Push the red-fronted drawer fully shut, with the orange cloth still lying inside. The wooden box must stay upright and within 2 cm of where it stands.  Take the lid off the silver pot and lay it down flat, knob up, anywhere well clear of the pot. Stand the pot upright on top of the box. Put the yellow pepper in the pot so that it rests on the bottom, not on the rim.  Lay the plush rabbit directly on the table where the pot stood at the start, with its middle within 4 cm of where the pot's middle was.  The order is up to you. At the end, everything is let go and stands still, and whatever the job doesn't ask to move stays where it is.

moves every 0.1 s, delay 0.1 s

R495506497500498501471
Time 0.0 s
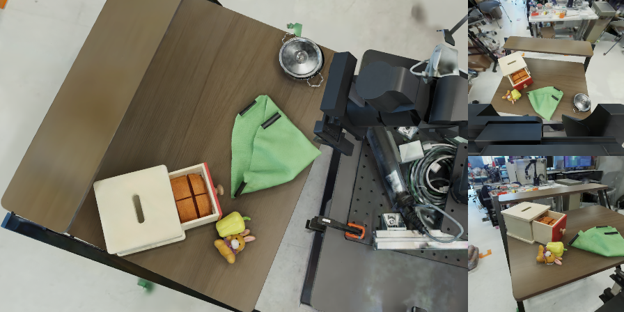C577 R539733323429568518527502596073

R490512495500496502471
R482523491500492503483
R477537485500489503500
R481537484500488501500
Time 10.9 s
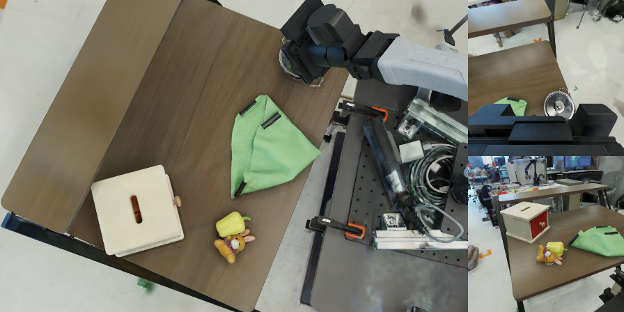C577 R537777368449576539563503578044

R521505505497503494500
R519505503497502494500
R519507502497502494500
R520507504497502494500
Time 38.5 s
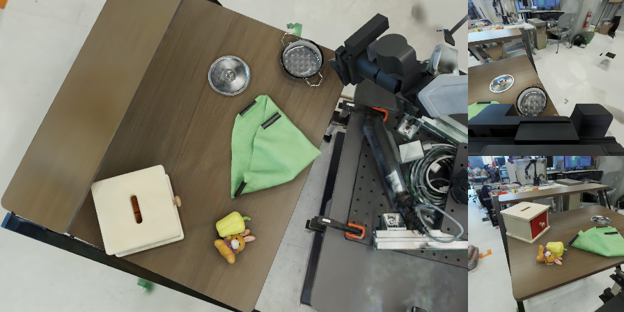C577 R558784374442549565575500566039

hold
R501502499
R501502499
R501502499
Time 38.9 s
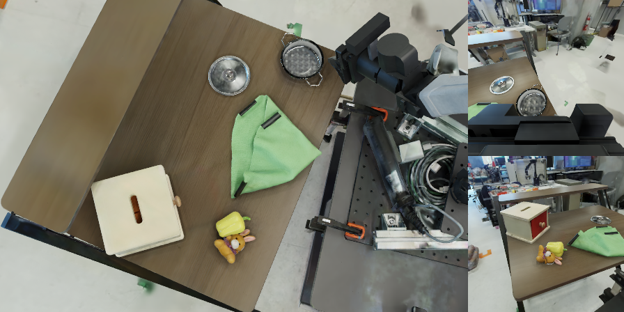C577 R558783375442548565574500567039

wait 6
R496505505
R491508510499501499500
R485515518498501498500
R479519526497501498500
R482514522
R485515518
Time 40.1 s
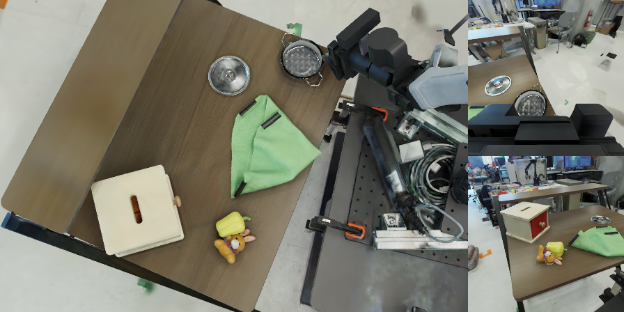C577 R555787379442551564574500567039

R488517515498501498500
R489518514498501498500
R489516514
R491514512498501499500
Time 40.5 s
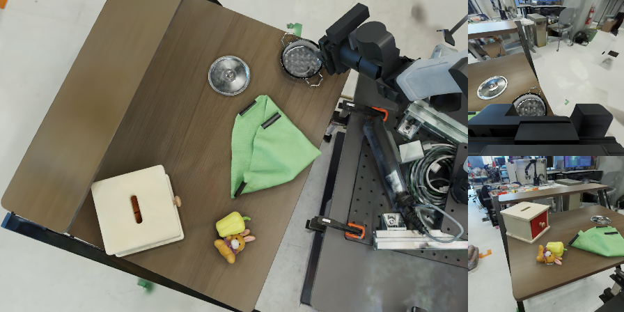C577 R552791382443553563574500567039

R491515511
R492513511
R494510508
R494510508499501499500
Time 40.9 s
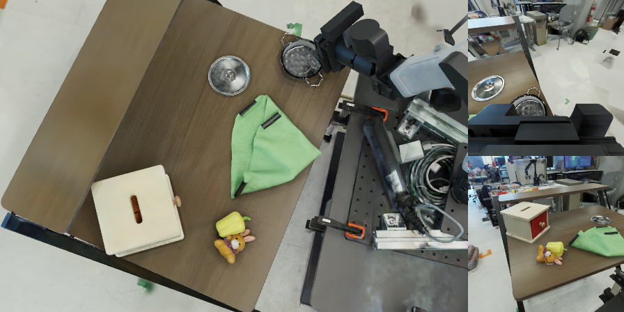C577 R550794384444554563574500567039

R493510509
R492512510499501499500
R493513508
R495511506
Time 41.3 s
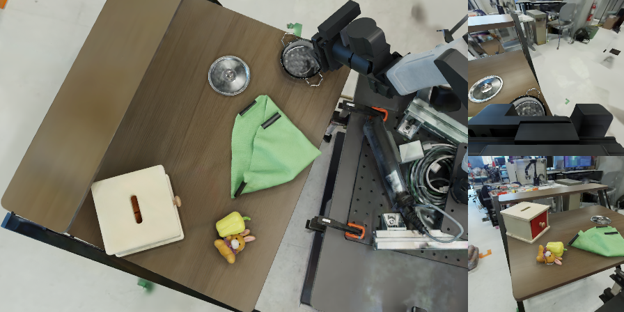C577 R549795385444555562575500567039

R496508505
R496507505
R496507505
R496507505
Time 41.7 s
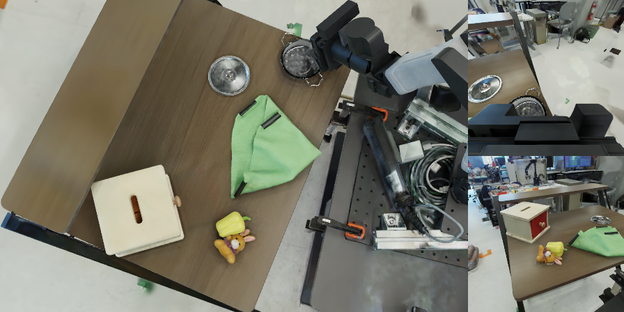C577 R549796386444555562575500567039

R497506503
R499504501
hold
hold
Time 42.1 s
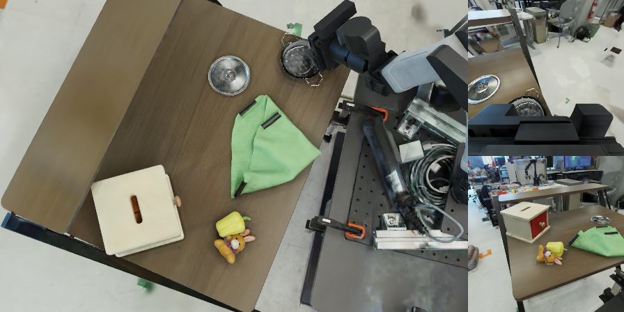C577 R548798387445556562575500567039

hold
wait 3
R500500501500500500462
R500500500500500500462
R500500500500500500476
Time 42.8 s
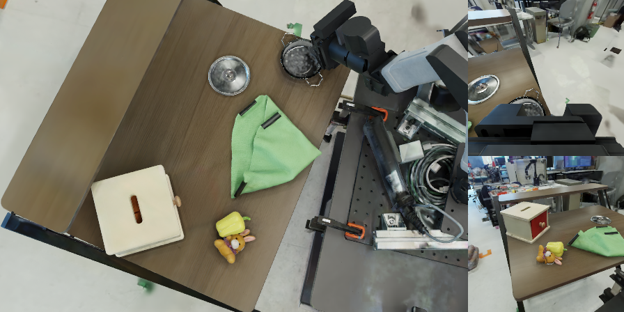C577 R548798387445556562575500567016

R500500499499500500493
R500500499499500500493
R500500499499500500493
R499492501501500501493
R497484503503500503493
R494474504504500504493
R492464505506499506493
R479454495507496506493
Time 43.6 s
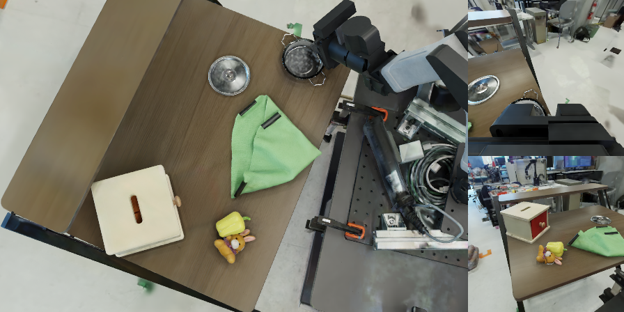C577 R548797387445555562575500567008

R468446484507493506493
R460450473505491505493
R459457468503490504493
R464465470501492503493
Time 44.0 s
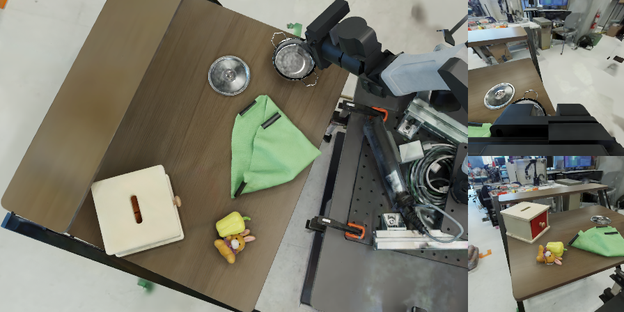C577 R539787383438550561570499572008

R480475480500495501493
R480475480500496501493
R477471477501495502493
R469466472501493502493
